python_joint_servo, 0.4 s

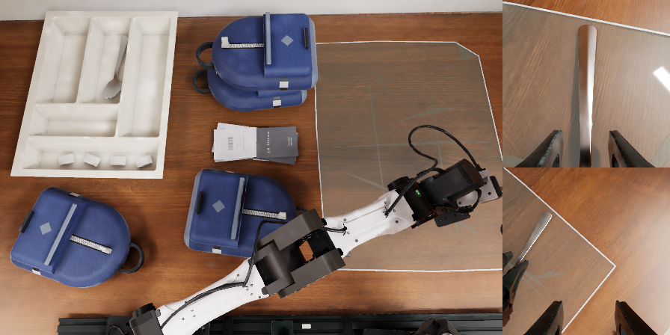R joints -46 60 58 -57 0 0, 184 -434 213, 35 -36 -87, -72 -70 0, 35. L joints -63 157 131 -17 8 9, 306 -368 25, 21 -71 -68, -96 -29 0, 30. Camera 59 55 896, 32 3 -95, 5 -100 -2
right.servo_j([-0.803, 1.045, 1.009, -1.003, -0.008, 0.000])
right.gripper.move(0.035)
left.servo_j([-1.091, 2.739, 2.295, -0.294, 0.137, 0.154])
left.gripper.move(0.030)

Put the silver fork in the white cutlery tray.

right.gripper.move(0.034)
left.servo_j([-1.093, 2.832, 2.444, -0.338, 0.141, 0.155])
